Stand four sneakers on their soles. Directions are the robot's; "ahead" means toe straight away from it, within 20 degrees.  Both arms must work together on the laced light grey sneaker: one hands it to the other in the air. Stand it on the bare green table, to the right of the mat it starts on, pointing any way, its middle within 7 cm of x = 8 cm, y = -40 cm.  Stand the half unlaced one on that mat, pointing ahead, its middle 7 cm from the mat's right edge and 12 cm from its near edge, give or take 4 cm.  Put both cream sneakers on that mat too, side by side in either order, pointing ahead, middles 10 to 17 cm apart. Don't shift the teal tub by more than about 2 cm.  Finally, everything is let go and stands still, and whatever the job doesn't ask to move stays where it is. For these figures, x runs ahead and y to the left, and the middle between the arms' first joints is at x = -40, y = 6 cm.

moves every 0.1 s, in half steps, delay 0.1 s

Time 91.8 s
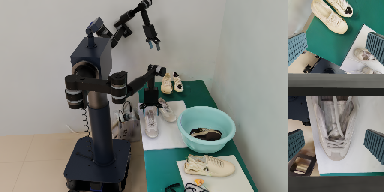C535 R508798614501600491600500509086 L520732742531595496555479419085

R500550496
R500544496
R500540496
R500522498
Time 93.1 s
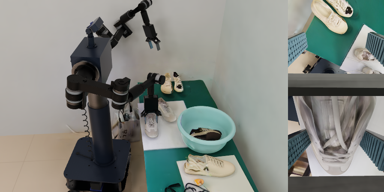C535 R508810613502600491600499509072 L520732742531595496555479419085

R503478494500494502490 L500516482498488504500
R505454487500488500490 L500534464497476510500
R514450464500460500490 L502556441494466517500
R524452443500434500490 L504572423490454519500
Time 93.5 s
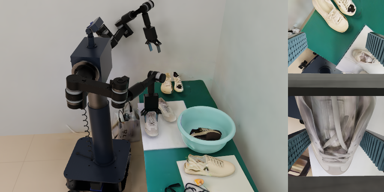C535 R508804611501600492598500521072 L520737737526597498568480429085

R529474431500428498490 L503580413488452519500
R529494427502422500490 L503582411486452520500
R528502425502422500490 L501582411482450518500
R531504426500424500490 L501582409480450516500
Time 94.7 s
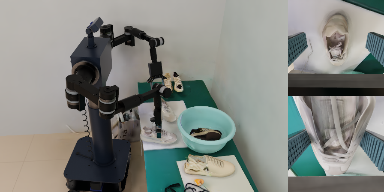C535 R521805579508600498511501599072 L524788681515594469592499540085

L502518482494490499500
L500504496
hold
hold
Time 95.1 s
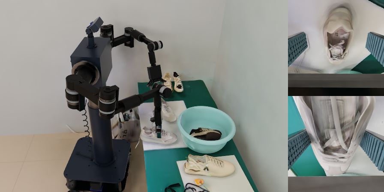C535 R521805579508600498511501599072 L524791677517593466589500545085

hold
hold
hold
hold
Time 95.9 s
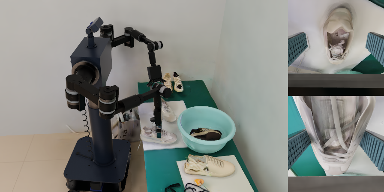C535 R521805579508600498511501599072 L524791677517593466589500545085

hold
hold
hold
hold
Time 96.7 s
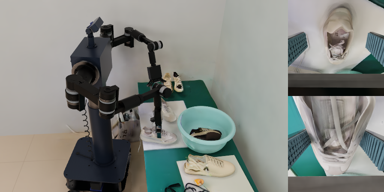C535 R522805579508600498511501599072 L524792677517593466589500546085

R510522499 L512558481
R510522499500498498490 L512562481502502502500
R506512499 L510556483
L508546481
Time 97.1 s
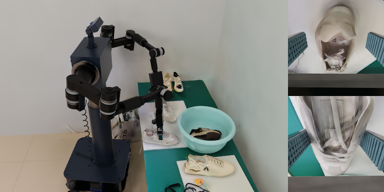C535 R524808579509600499511500599072 L527803674517593467589500545085

L506540483
L505538487
L501520492
L500504498
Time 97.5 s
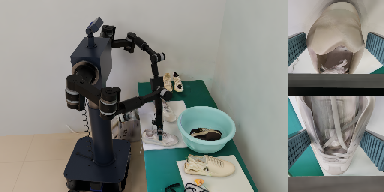C535 R523809579509600498511501599072 L528813671516593467589500545085

hold
hold
R500500500500500500514 L500500500500500500460
R500500500500500500513 L500500500500500500460
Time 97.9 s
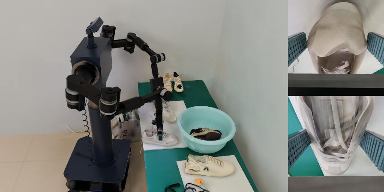C535 R523809579509600498511501599072 L528813671516593467589500545081

R500500500500500500512 L500500500500500500460
R500500500500500500506 L502500500500498500460
L500500500500498500460
L500500500500500500460
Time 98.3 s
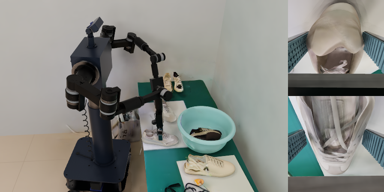C535 R523809579509600498511501599082 L528813671516593467590500544074

hold
R498474500 L500476498
R494450501 L500452496
R494426501 L499426490498506498490
R494408501 L498410484500510498490
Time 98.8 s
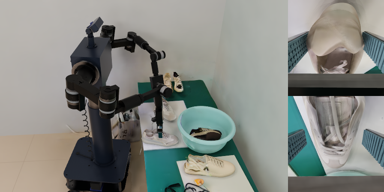C535 R523802580509600499510500599082 L528806670516593467590500544074

R496396500 L494408464500520500490
R498392500 L488412445498530500490
R499390512500512504500 L484436425498540500490
R500390524501524506500 L481458410500550500490
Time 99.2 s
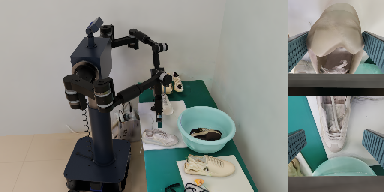C535 R522783580509600499511500599082 L526789663511593465595500530074

R500422554505550512500 L480476424500540500490
R498452579508574519500 L484488443498528500490
R495476589510578521500 L493496473500514500490
R497490591512578519500 L499500494
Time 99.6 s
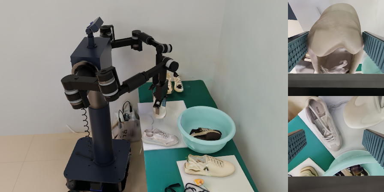C535 R522765593497600502556499583082 L523783647500593463600500499074

R497496589516576514500
R497498589519576512500
R499498583521574510500
R498498579521572506500
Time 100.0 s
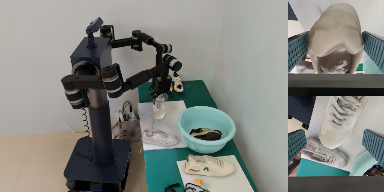C535 R521763612493598519594500535082 L522783647500593463600500498074

R500498558514554503500
R500498540510536501500
R500500520506518499500
hold
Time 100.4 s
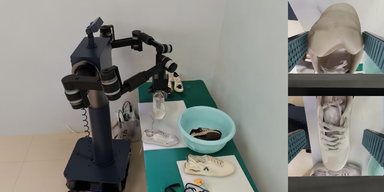C535 R521763623500595531600500498082 L522783647500593463600500498074

hold
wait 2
R501522508
R502544518
R500552522
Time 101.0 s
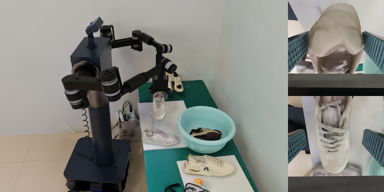C535 R522765624501595531600500498082 L522783647500593463600500498074

R498556520500498500500
R498550516
R499544514
R499538514
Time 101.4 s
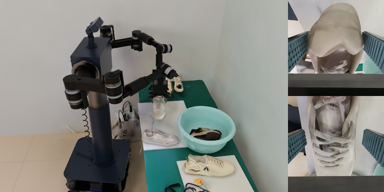C535 R522776628500595531600500499082 L522783647500593463600500498074

R499536512
R499520506
R500506502
hold
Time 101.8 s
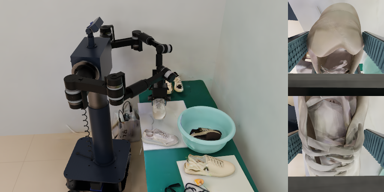C535 R522783630500595531600500499082 L523783647500593463600500498074

hold
R500500500500500500460
R500500500500500500460
R500500500500500500460
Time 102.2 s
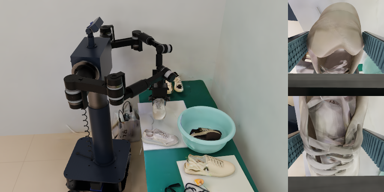C535 R522783630500595531600500499074 L523783647500593463600500498074

R500500500500500500460
R500500500500500500460
hold
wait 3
L500500500500500500514
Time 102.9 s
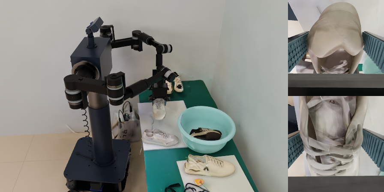C535 R522783630500595531600500499075 L523783647500593463600500498074

L500500500500500500511
L500500500500500500511
L500500500500500500506
hold
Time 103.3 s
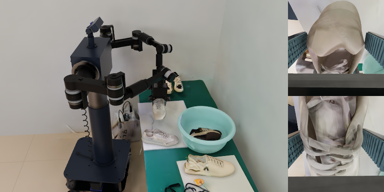C535 R522783630500595531600500499075 L523783647500593463600500499082

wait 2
R499492474498502500490 L499474510
R499484450496502500490 L500448520
R502480419494504501490 L503426532
R501476397494506499490 L502412540
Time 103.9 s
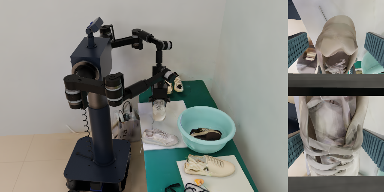C535 R522781623500596529600500497075 L522775649500593463600500498083

R502480385494506499490 L511442571506498499500
R500486381496506500490 L521476600512498501500
R499494377498508500490 L526508616514498501500
R501502375500508500490 L529530622516498500500
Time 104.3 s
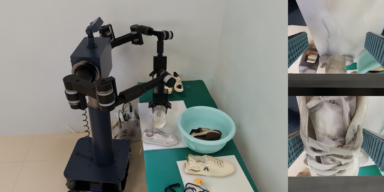C535 R521778599502597526600500493075 L525766667500595468600500499083

R501504375500508500490 L529538622518498500500
R499504375500508500490 L529538622518498500500
R499506375500508500490 L527538622516498500500
R499506375500508500490 L527538622516496500500
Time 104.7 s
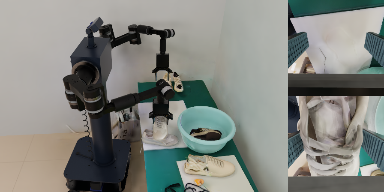C535 R522778575504597525599499489075 L531772690500598479600500499083

R499504375500508500490 L527538622516496500500
R497504376500510502490 L527538622516498500500
R498514380500508502490 L527540624518498500500
R498524386500506500490 L527540622518496500500
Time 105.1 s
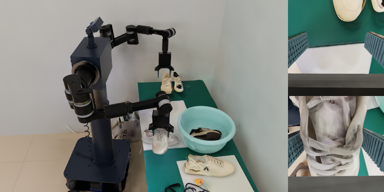C535 R521779545505597525599500483075 L537782720500600494600500500083

R499552412500506500490 L526538618516496500500
R500574438 L524536614516498500500
R496584462500504500490 L517526585512498501500
R496588480 L512518557508498501500
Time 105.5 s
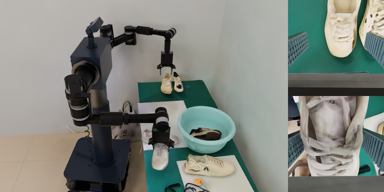C535 R521789529505597525598500481075 L542789742500600505600500501083

R497572486 L507510527
R497556490 L501502508
R500530496
R498508500
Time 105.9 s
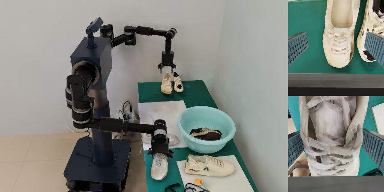C535 R520806525505597525598500479075 L544791750500600509600500502083

hold
hold
R500512500 L504526504
R500522502 L511552507
R500524502 L511564507
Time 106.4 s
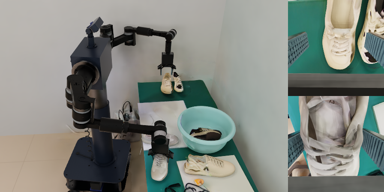C535 R520807525506597525598500479075 L544795751499600509600501502083

R500524502 L509566507
R500514500 L503558506
L500550504
L500544504
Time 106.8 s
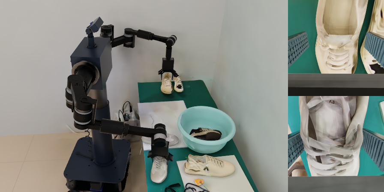C535 R520812525505597525598500479075 L546808752499600509600501502083

L498540504
L498522502
L500506500
hold
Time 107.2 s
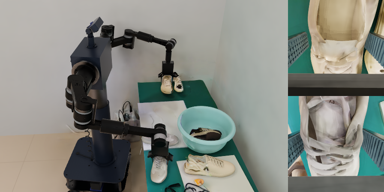C535 R520812525505597525598500479075 L546814753499600509600500502083

hold
hold
R500500500500500502514 L500500500500500500460
R500500500500500502511 L500500500500500500460
R500500500502500500510 L500498500500500500460
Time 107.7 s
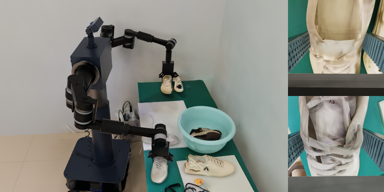C535 R520812525505597525598500479075 L546814753500600509600500502074

R500500500500500500506 L500500500500500500460
L500498500500500500460
L498500500500500500460
hold
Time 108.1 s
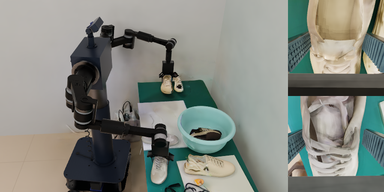C535 R520812525505597525598501479082 L546814753500600509600500502072

R497478494 L497476488500496500490
R497456488 L496452480500490500490
R498434480 L492446446500472500490
R496418476 L485450415500458500490
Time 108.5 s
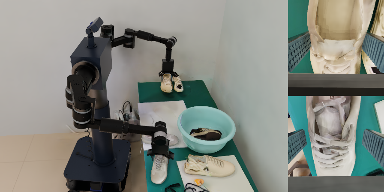C535 R520807524505597525598500479082 L545809751499600509600500506072

R487410471 L479472392500452498490
R478410466 L476492382500444498490
R470414461 L475498378500444500490
R461420458 L475500378500446500490
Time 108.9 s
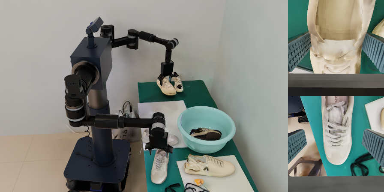C535 R517789518505597525598501479082 L541803729497600508589500545072

R468440467 L475500376500446500490
R478458478 L475500378498444500490
R491480489 L475498378498444500490
R500496496 L475498378500444500490
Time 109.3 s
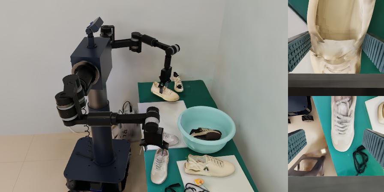C535 R510775511505597525598501479082 L535803700493600505555500584072

L476504382500448500490
L476508390500450500490
L482516421500464500490
L489524449500480500490
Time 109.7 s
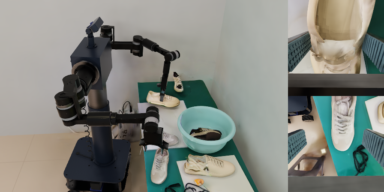C535 R510775511505597525598501479082 L530804676492600502518500598072

L496516476500490500490
L497504494
hold
hold
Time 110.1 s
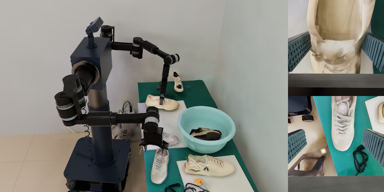C535 R510775511505597525598500479082 L529807671492600501511500599072

L502510500
L502522500
L502524500500498500490
L502524500
L502514500
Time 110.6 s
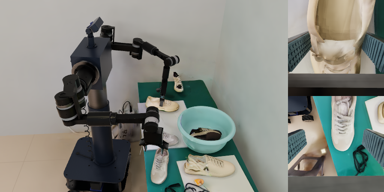C535 R510775511505597525598500479082 L530811671492600501510500599072

hold
hold
hold
L500500500498500502514
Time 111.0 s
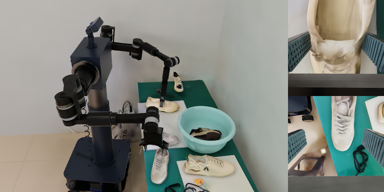C535 R510775511505597525598500479082 L530812671491600501510500599072

L500500500498500502514
L500500500500500500513
L500500500500500500507
hold
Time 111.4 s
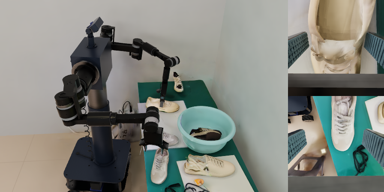C535 R510775511505597525598500479082 L530812671491600501510500599083

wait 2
L502472500
L504446500
L508422503
L511406505
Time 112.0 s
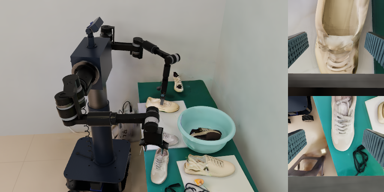C535 R510775511505597525598500479082 L531804671491600500510501599083

L524420542500516496500
L534440579499532492500
L543468604497536490500
L546490618497540490500
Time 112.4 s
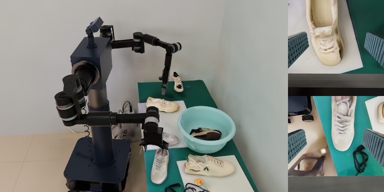C535 R510775511505597525598500479082 L536789682495600501528501596083

L547498624497542492500
L547498622495542492500
L547496622493540493500
L545496622493540493500
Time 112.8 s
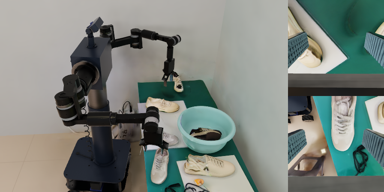C535 R510775511505597525598500479082 L544788705500600499556501583083

L545498622493540493500
L545500622493540493500
L545504622491540495500
L545508622491540495500
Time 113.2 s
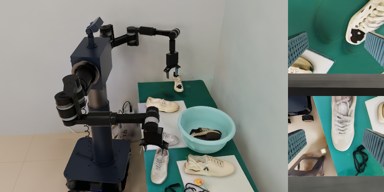C535 R510775511505597525598500479082 L556788734505600492584500555083

L542514614492538497500
L539518608492536499500
L529518581494526499500
L518518552496516498500
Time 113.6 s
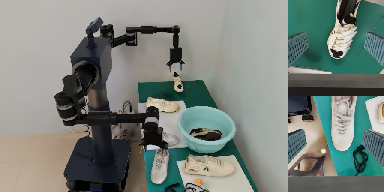C535 R510775511505597525598500479082 L564790757504599485596500529083

L509510525498508500500
L502502504
hold
hold
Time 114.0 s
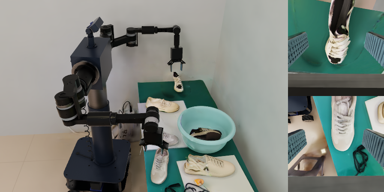C535 R510775511505597525598500479082 L566792763503599483598501522083

hold
L506524495500502500500
L511548489500504498500
L510558485
L511562487500502500500
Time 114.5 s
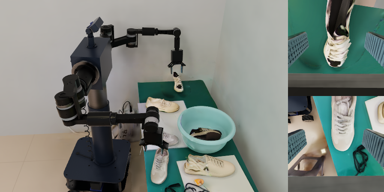C535 R510775511505597525598500479082 L568799762503599483598500520083

L507556489
L503546490
L501540492
L499538492
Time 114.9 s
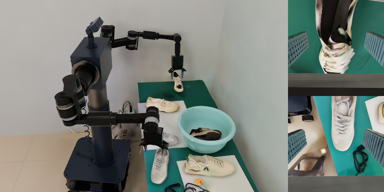C535 R510775511505597525598500479082 L569809760503599483598500520083

L500522496
L500506498
hold
hold
